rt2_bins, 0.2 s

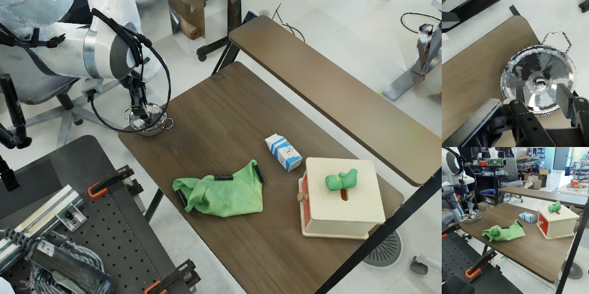R 465 301 73, 0 0 -100, 42 91 -1, 42. Camera 324 -296 791, 29 45 -84, 84 -54 0

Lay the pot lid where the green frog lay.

0 128 129 121 128 128 128 134
